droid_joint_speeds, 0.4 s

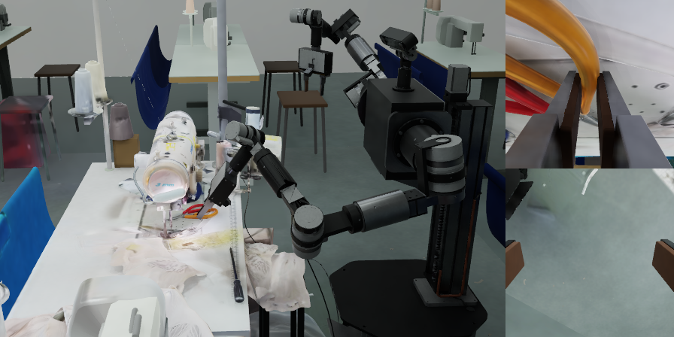R joints 54 30 -10 -115 131 112 19, 290 -504 210, 1 -2 -100, 66 -75 2, 74. L joints 10 79 -30 -79 136 -94 -51, 733 246 19, 57 -3 -82, 5 100 0, 8. Torso joints 372. Base. Head 16 36. Camera 663 1980 830, -5 -93 -36, -100 5 0

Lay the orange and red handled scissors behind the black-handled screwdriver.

[0.00, 0.00, 0.00, 0.00, 0.00, 0.00, 0.00, 0.00, -0.04, -0.02, -0.03, -0.14, -0.05, -0.14, -0.07, 1.00, 0.000, 0.000, 0.000, 0.000, 0.00, 0.00]
